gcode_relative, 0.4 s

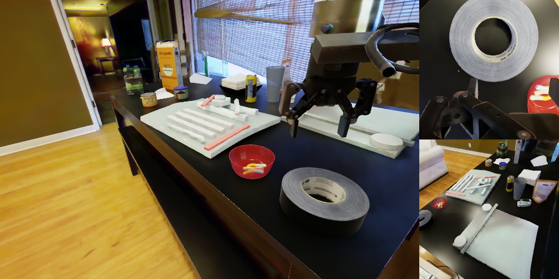R 334 129 154, 1 0 -100, 71 71 1, 83. Camera 180 503 337, 71 -53 -46, -62 -78 -6

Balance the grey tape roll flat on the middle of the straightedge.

G91 G1 X1.0 Y17.9 Z-10.2 A-0.1 B-0.3 C-1.7 S83.1
